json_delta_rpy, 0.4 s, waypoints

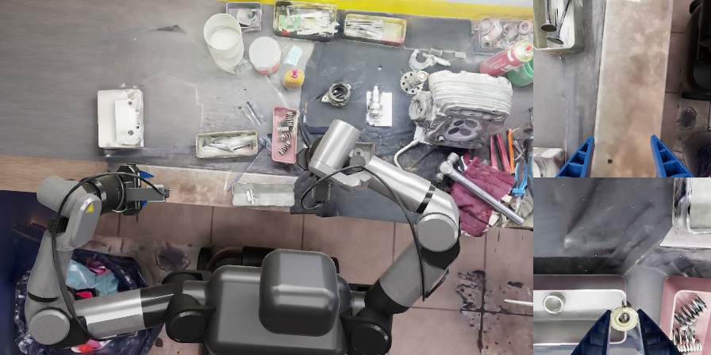R 363 -78 80, 0 2 -100, -8 100 2, 21. L 257 347 134, 17 -38 -91, -98 -11 -14, 44. Camera 246 44 1403, 4 0 -100, 8 -100 0

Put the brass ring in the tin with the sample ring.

{"right": {"position": {"x": 35.6, "y": -43.6, "z": -34.8}, "rotation": {"roll": -1.0, "pitch": 0.1, "yaw": -0.2}, "grip": 0.00}, "left": {"position": {"x": -0.5, "y": 0.6, "z": -0.4}, "rotation": {"roll": 0.0, "pitch": 0.1, "yaw": 0.0}}}
